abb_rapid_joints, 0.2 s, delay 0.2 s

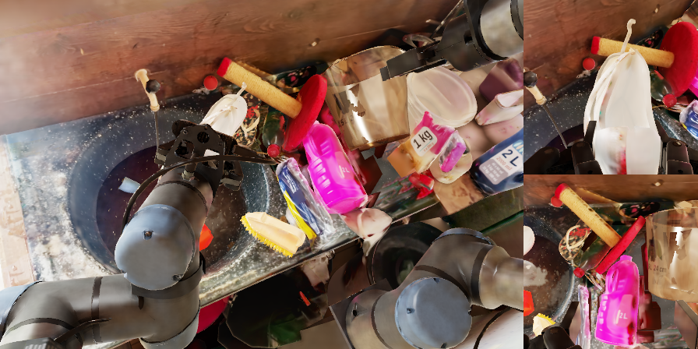R joints -71 -54 -113 -78 81 16, 371 -360 575, 45 -2 -89, -1 -100 2, 80. L joints -106 -80 -140 3 72 15, 408 -40 421, 64 -50 -59, -64 -77 -3, 49. Camera 105 131 982, 35 -37 -86, -42 -88 21
T_ROB_R: MoveAbsJ [-71.5,-54.1,-112.7,-78.2,81.0,16.1], vmax, fine, tool0;
T_ROB_R: g_MoveTo 79.7;
T_ROB_L: MoveAbsJ [-106.4,-80.2,-140.4,2.9,72.4,14.9], vmax, fine, tool0;
T_ROB_L: g_MoveTo 49.0;

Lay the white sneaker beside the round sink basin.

T_ROB_L: MoveAbsJ [-85.6,-75.3,-145.8,-1.9,62.4,24.5], vmax, fine, tool0;
T_ROB_L: g_MoveTo 9.4;
